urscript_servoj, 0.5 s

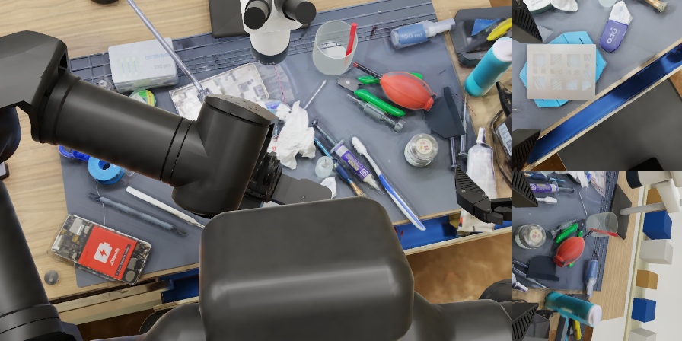R joints 68 -10 -48 -159 -33 35 28, 269 -340 153, 78 22 -58, 30 -95 3, 108. L joints 87 160 76 -133 53 80 -28, 238 21 55, 0 2 -100, -86 50 1, 100. Camera 24 32 1050, 28 -3 -96, -12 -99 0
servoj([1.1800, -0.1730, -0.8411, -2.7789, -0.5721, 0.6130, 0.4856]) # right
rq_move(0) # right
servoj([1.5185, 2.7931, 1.3179, -2.3219, 0.9250, 1.3882, -0.4801]) # left
rq_move(19) # left

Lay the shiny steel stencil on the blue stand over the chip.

servoj([1.4886, 2.8030, 1.3311, -2.3281, 1.0025, 1.3804, -0.4292]) # left
